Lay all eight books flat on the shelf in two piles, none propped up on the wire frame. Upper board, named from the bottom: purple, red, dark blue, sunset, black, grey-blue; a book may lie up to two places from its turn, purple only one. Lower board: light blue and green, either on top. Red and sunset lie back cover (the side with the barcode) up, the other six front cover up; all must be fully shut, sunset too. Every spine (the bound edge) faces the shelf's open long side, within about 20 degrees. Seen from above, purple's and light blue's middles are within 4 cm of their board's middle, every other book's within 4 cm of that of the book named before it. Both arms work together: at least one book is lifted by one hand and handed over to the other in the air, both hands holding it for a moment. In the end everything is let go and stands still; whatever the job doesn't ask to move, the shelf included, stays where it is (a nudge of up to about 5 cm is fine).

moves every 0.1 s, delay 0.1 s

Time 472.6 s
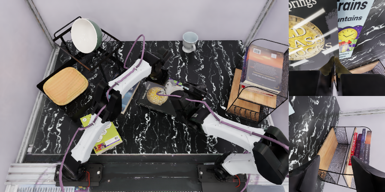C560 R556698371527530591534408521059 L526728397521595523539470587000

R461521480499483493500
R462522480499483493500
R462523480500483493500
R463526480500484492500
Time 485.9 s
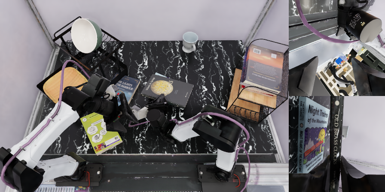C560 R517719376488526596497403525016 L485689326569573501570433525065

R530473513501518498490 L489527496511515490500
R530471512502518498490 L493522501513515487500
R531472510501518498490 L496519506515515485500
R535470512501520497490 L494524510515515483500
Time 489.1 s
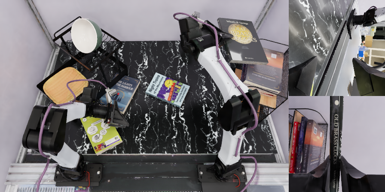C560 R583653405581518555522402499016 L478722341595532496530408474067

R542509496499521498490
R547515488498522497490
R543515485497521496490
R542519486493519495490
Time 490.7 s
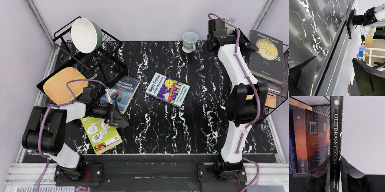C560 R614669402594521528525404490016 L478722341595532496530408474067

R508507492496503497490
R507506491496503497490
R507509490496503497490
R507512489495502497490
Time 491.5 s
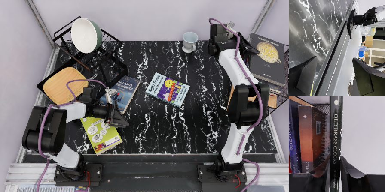C560 R616673401594520528523403492016 L478722341595532497531408474067

R504505492498503498490
R504505492498503499490
R504504492498503499490
R503504493498503499490
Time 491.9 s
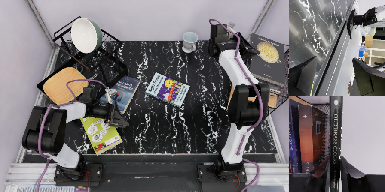C560 R616674401594520528522403492016 L478722341595533497531408474067

R502503494498503499490
R501502495
R500501496
hold
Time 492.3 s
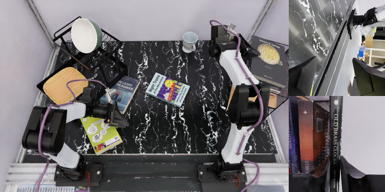C560 R617675400594520526522403494016 L478722341595533497531408474067

hold
hold
hold
R500500502
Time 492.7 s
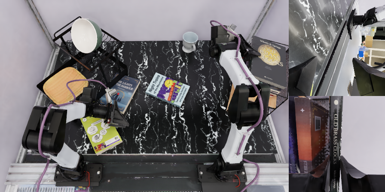C560 R617674399595519525521403493016 L478722341595533497531408474067

R500500502
R500500502
R500500502
R500500502
R500500502
R500500502501499501520
R500501502501499503520
R500501502502499504521
R500501502502499506500
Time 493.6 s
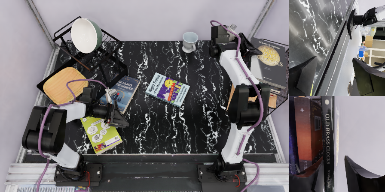C560 R617674399595519525521403493034 L478722341595533497531408474067

R499502503502499507500
R499504504501498508500
R499510505501497509500
R498515506499496510500
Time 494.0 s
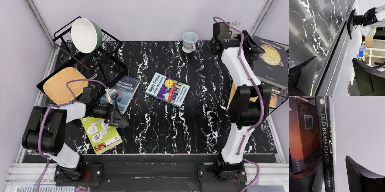C560 R618671397595520523523404487038 L478722341595533497531408474067

R498516506499496511505
R499515506500496513505
R499515507500497514505
R498517507500496514500
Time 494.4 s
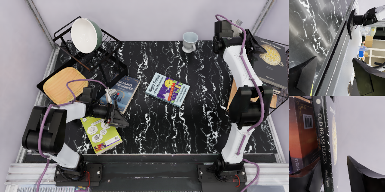C560 R618670397594525525529406485043 L478722341595533497531408474067

R498519507499496514500
R497521506499496515500
R497519506500496515500
R497517506501497516500
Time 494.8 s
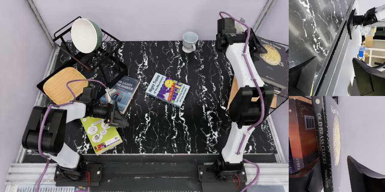C560 R619671397591532526537409482044 L478722341595533497531408474067

R493518506500497515500
R490518507499497514500
R479518511498496511500
R469519515497496509500
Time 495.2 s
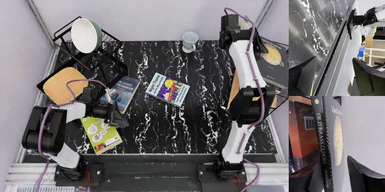C560 R619670397588538527544413478044 L478722341595533497531408474067

R458517518497496508500
R447514520497496507500
R455514513496497506500
R458520506495496508500
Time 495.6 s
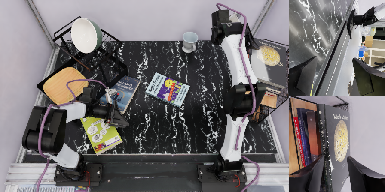C560 R609670404586541531549416476044 L478722341595533497531408474067

R461530499493496511500
R467530499494496511500
R461538505493493516500
R457547508491490521500
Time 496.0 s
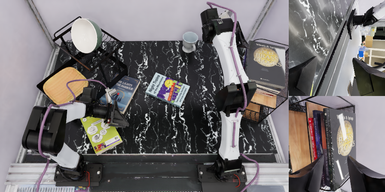C560 R601671405583544533553419475044 L478722341595533497531408474067

R461546508491490521500
R457551509490489523491
R453553509489488525491
R457550508489489523493
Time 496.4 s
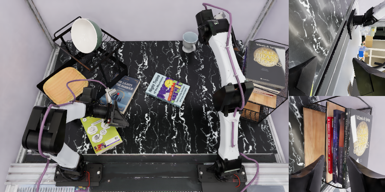C560 R593677407574555538565426480039 L478722341595533497531408474067

R453554508489489524491
R450555508490489526492
R452551507491490524494
R449554507491490525491
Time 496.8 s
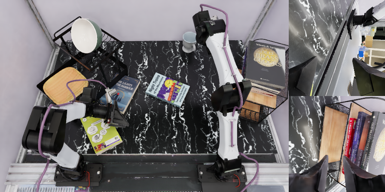C560 R585685409561568541577438488028 L478722341594533497531408474067

R447556508490490526491
R448555507490491525493
R445556508490491526490
R443557507490491526491
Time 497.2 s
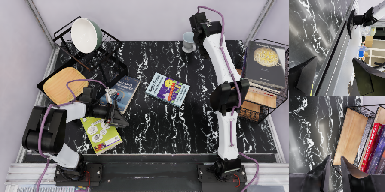C560 R577693412547578542587451494017 L478722341594533497531408474067

R444554506490491525494
R443554505489490526492
R441556504489490527492
R445552503489490525500
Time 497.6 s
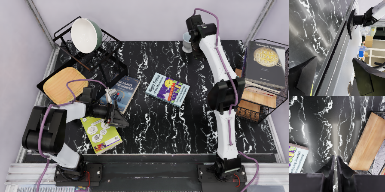C560 R567702415530585542594467500002 L478722341594533497531408474067

R442550503490490526500
R439549503490489527500
R442546502490489526500
R440546501490489527500
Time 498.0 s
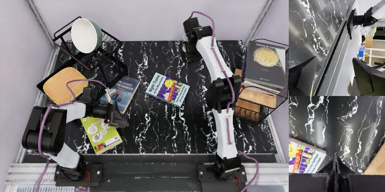C560 R557711419513590541598484506000 L478722341594533497531408474067

R439546501490489528500
R443539500491490526500
R446544497490490525500
R450545495489490523500
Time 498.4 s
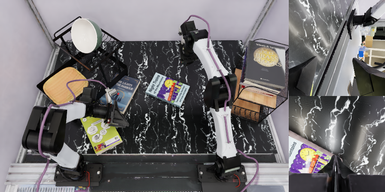C560 R548720421495592538599501512000 L478722341594533497531408474067

R455541494489491520500
R463535491490492516500
R470526489491494513500
R473513490494494511500
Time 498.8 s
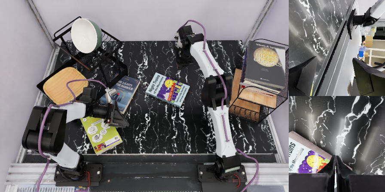C560 R542728423484593533598511515000 L478722341594533497531408474067

R475509490495495510500
R477510489494495509500
R477510488494495509500
R479518487492495509500
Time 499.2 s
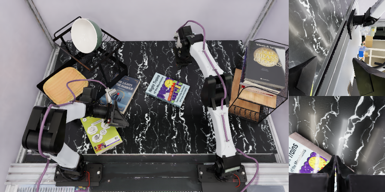C560 R541728423482592534598513516000 L478722341594533497531408474067

R483525488491495509500
R488527490491497507500
R493528492492498506500
R495523493493498505500
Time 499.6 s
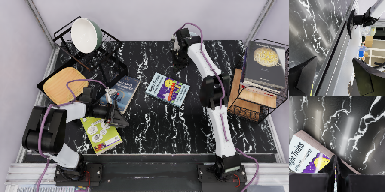C560 R536733421476593529596519518000 L478722341594533497531408474067

R496518495494498505500
R497514496496499504500
R498513497496499504500
R498511498497499504500
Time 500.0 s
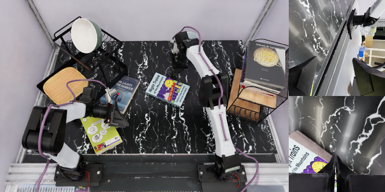C560 R536737420475594525596521518000 L478722341594533497531408474067

R498512498496499505500
R499512497496499504500
R499512496496499504500
R499508497497499504500
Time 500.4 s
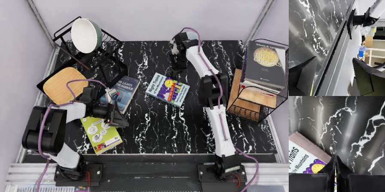C560 R535739420474594524596522518000 L478722341594533497531408474067

R500505498497499504500
R500505497497499503500
R500505497497499503500
R500504497497499503500
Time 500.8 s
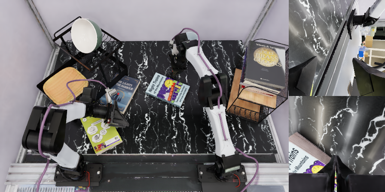C560 R535740420472593523595524519000 L478722341594533497531408474067

R501501498
R502499499
R502497500
R501496501
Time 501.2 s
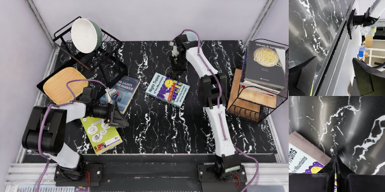C560 R534742419470593520595526518000 L478722341594533497531408474067

R500496501
R500496501
R500497501
R500496501
R500497501
R500497501
R498497498
R496498494
R493499488501499499500
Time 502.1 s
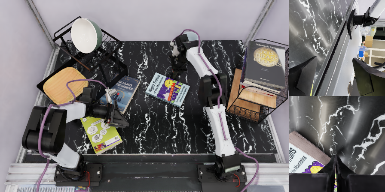C560 R535742419470593520595527518000 L478722341594533497531408474067

R490497483500499499500
R500500500500500500500
R500500500
R500498505
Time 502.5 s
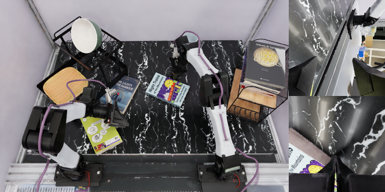C560 R535742417470594519595527518000 L478722341594533497531408474067

R499503501
R500510494497500499500
R500513493496500499500
R500513494497500499500
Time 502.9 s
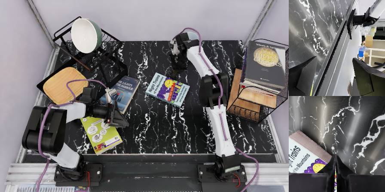C560 R534739419469593522594527519000 L478722341594533497531408474067

R501510496
R501505498499500500500
R501500501
hold
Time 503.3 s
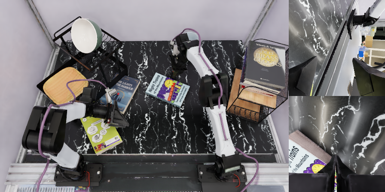C560 R535740419470593521595527519000 L478722341594533497531408474067

hold
R499499502
R499499502
R499499502
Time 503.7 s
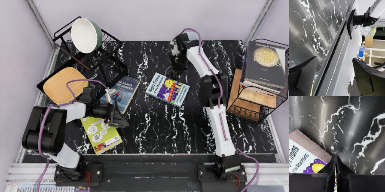C560 R535740419470593521595527519000 L478722341594533497531408474067

hold
hold
R499501499
R499501498
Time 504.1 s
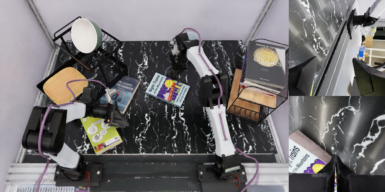C560 R534740419470593521595527519000 L478722341594533497531408474067

R498501496
R498502495
R498502493500501499500
R498497494
R496490496
R495489494
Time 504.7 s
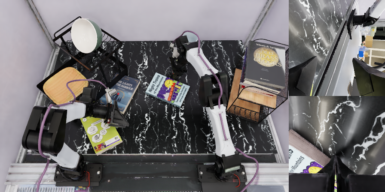C560 R535743417470594519595527518000 L478722341594533497531408474067

R490490487501499498500
R487490480499498497500
R483491474497497496500
R481491468496496496500
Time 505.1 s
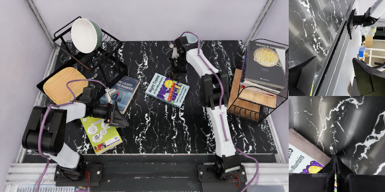C560 R534743416470593520595526519000 L478722341594533497531408474067

R480491463495496496500
R481492460494496495500
R482492458494497495500
R483492457494497494500
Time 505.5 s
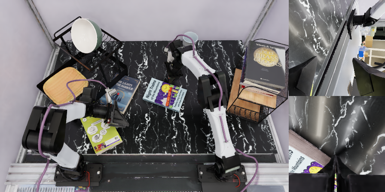C560 R529743409472595515594524524000 L478722341594533497531408474067

R484492452493498494500
R484493449493498493500
R486493445492498492500
R487494444492499492500
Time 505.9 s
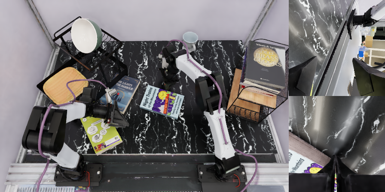C560 R524743399475596509594522526000 L478722341594533497531408474067

R489494443492500492500
R492495442492501491500
R493494442492502491500
R495494445492503491500
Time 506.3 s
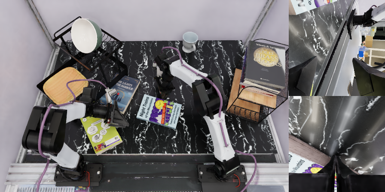C560 R519744384480598501594519528000 L478722341594533497531408474067

R498493456494503492500
R501493461495503493500
R503493464495504493500
R504493465495504493500
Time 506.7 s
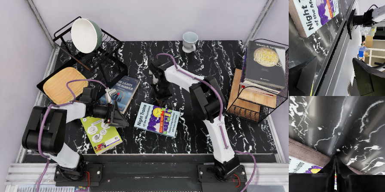C560 R516744374485599496595516527000 L478722341594533497531408474067

R503492467496503494500
R503492470497502494500
R504492472497502494500
R504492475497502495500
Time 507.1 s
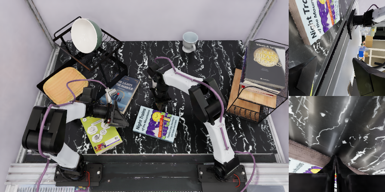C560 R515744368487599494596514525000 L478722341594533497531408474067

R505492476497503495500
R506492476497503495500
R505492475497502495500
R505492477497502495500
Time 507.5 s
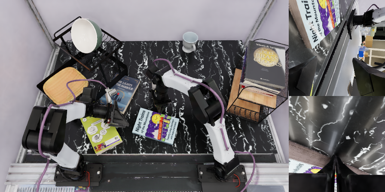C560 R515744365488599493596513524000 L478722341594533497531408474067

R505492480498501496500
R506492482498501496500
R507492483498501496500
R507492484498501496500
